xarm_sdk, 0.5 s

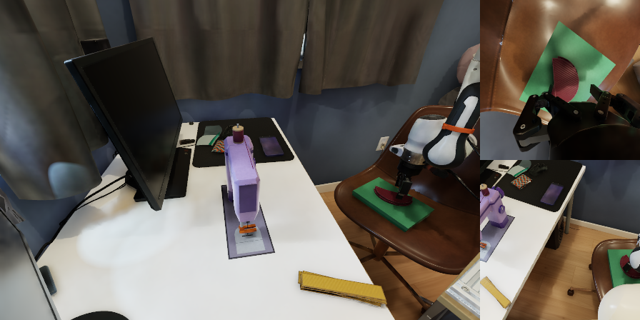R 372 -231 -178, -3 0 -100, -53 85 2, 89. Camera 98 691 460, 74 -39 -55, -48 -88 -2
arm.set_servo_cartesian([372.2, -230.9, -177.6, 178.9, -1.5, -148.2])
arm.set_gripper_position(850)

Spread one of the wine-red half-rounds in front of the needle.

arm.set_servo_cartesian([378.9, -235.6, -205.1, 180.0, -0.2, -145.8])
